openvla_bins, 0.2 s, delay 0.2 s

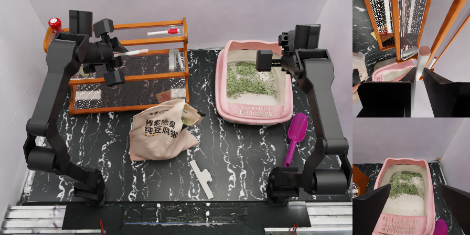R 333 -190 876, 5 -34 94, 100 0 -5, 86. L -157 -196 863, 52 -16 84, -19 -98 -7, 8. Camera 951, -4 -53 -85

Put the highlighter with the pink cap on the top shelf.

128 128 128 128 128 128 255 128 102 144 129 128 130 3
